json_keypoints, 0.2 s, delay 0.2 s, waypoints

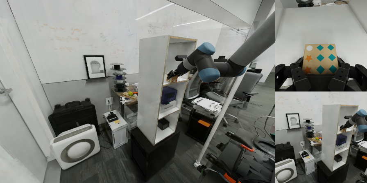R 632 -88 30, 70 -9 -71, -12 -99 1, 57. Camera 172 510 216, 77 -49 -40, -52 -85 3
{"arm": {"points": [548.1, -77.4, 114.5, 636.8, -49.5, 29.4, 627.7, -126.1, 29.8]}}

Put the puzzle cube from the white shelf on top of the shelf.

{"arm": {"points": [518.0, -85.9, 183.9, 604.4, -78.0, 99.0, 600.1, -114.6, 99.2]}}
